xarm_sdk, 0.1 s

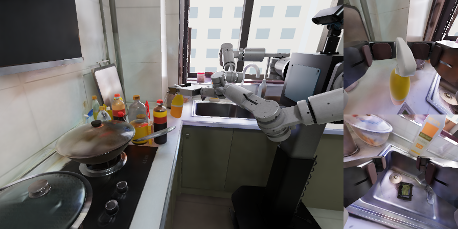R 438 -560 345, 3 -84 -53, -94 -20 27, 101. L 721 -361 466, 64 -76 -11, -76 -65 0, 0. Camera 636 881 767, 8 -92 -38, -100 -9 0
right.set_servo_cartesian([438.1, -560.1, 344.5, 153.6, -53.3, -56.4])
right.set_gripper_position(850)
left.set_servo_cartesian([721.0, -361.1, 466.2, -179.9, -83.5, -49.9])
left.set_gripper_position(0)

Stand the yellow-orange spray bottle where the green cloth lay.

right.set_servo_cartesian([438.0, -560.0, 344.3, 153.6, -53.3, -56.5])
right.set_gripper_position(846)
left.set_servo_cartesian([722.1, -360.2, 464.6, -178.1, -83.5, -51.7])
